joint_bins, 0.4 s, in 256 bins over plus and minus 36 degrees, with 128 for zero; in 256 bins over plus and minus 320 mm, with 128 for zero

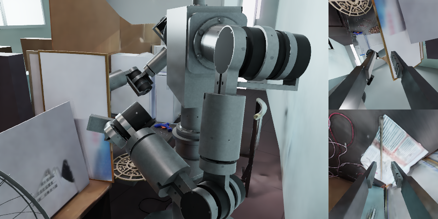R joints 137 -85 36 43 37 -69 20, 504 -379 86, 15 2 -99, -18 98 0, 25. L joints -96 -78 143 -118 -51 46 -126, 334 42 359, 8 -96 -27, 95 0 30, 26. Torso joints 56. Base. Camera 283 876 704, -15 -93 -34, -99 16 0

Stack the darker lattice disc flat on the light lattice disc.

128 130 129 135 127 123 131 84 128 128 128 128 128 128 128 83 128 128 128 128
